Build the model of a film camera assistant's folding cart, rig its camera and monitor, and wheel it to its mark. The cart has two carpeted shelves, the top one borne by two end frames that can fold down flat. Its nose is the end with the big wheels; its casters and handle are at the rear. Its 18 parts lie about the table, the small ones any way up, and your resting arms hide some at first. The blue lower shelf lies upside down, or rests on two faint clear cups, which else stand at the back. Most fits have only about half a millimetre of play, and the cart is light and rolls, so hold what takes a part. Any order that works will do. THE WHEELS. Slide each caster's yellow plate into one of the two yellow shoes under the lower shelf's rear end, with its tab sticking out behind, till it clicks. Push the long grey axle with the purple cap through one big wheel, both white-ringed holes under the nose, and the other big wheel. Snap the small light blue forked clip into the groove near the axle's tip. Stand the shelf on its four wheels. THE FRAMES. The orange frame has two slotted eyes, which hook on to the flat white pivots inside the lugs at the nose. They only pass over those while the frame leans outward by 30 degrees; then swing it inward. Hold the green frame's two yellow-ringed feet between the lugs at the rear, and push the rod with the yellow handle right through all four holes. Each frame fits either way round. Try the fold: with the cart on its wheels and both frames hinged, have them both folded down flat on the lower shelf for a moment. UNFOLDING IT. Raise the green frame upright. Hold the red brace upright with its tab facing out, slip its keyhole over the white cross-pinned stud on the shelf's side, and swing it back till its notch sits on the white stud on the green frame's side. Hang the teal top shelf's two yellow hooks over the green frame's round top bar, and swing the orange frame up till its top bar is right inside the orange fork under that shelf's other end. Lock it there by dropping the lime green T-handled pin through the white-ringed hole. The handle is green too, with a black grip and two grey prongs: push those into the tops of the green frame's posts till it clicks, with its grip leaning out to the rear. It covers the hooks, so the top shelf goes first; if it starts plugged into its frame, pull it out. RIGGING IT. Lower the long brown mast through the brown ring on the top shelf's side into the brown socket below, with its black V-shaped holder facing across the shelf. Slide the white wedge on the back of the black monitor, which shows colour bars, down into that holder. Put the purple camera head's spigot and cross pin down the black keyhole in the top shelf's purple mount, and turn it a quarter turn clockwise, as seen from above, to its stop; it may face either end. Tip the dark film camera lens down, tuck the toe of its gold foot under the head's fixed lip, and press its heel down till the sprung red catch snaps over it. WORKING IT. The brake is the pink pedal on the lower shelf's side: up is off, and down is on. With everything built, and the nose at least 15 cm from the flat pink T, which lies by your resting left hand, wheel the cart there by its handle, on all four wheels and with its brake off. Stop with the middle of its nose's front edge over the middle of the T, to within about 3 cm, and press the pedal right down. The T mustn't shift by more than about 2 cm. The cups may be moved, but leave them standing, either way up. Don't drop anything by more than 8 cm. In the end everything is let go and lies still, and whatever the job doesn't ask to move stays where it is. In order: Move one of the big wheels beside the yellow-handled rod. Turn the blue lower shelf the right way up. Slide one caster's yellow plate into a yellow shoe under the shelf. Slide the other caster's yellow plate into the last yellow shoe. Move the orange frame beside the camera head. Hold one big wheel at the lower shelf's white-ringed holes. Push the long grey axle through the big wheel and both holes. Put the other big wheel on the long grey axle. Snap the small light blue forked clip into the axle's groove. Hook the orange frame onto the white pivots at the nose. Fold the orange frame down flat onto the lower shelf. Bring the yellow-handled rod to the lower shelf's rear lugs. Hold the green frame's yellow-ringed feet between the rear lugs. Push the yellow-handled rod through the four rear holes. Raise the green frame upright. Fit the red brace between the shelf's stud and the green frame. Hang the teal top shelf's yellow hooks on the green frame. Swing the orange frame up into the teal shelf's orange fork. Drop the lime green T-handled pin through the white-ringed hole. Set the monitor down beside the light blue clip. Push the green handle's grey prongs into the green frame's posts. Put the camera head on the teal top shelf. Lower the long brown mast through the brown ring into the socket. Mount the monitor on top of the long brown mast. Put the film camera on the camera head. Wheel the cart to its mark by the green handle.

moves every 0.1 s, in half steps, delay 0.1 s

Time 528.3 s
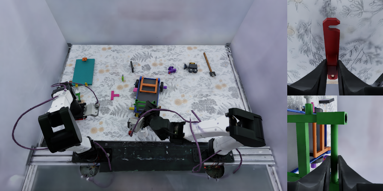C560 R501693348444523580503404529009 L408727340499600499506499400011

L508516508503512499490
L509522504501510498490
L509520504501510498490
L509516504501508498490
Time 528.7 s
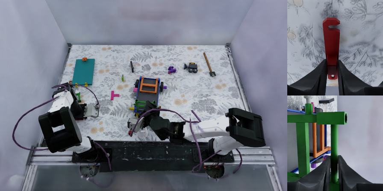C560 R501693348444523580503404529009 L408729341498600501504501400011

L509512504501508498490
L509508504499508497490
L510508502499508497490
L510508502499508497490
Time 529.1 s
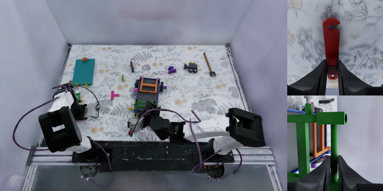C560 R501693348444523580503404529009 L408730341498600501503501400011

L510506502499508497490
L508504501499506497490
L506502501
L504502500
